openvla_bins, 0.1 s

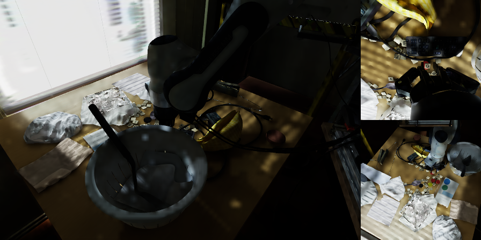R -47 70 729, -2 76 64, -27 62 -74, 36. Camera 534, 2 -77 -64

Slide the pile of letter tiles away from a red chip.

128 128 127 128 128 128 74
